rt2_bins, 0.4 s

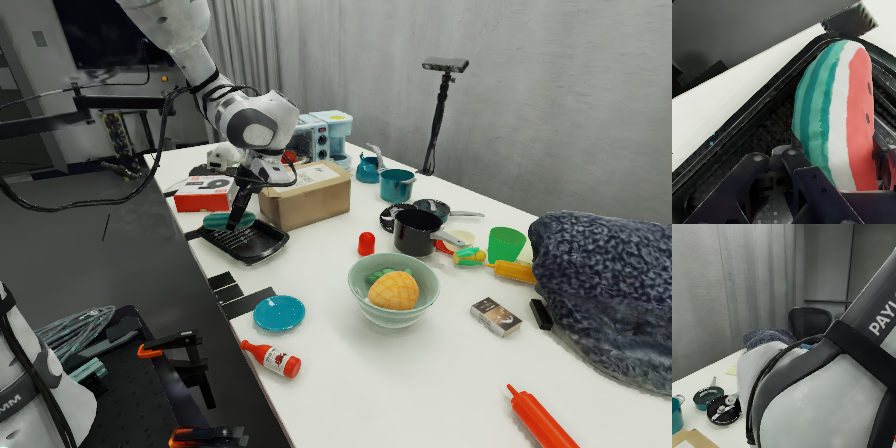R 384 347 54, -42 23 -88, 47 88 0, 47. Camera 212 -412 470, 47 72 -50, 84 -55 0

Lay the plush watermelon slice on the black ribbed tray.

0 131 129 119 130 127 126 233
